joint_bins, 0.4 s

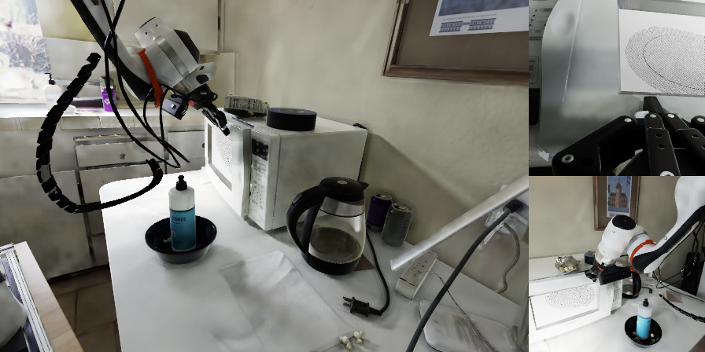R joints -1 3 14 -130 -63 159 82, 619 137 281, 60 -16 -78, 26 97 1, 0. Camera 70 -513 465, 70 61 -36, 67 -74 7

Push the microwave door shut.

127 133 127 135 130 128 124 0
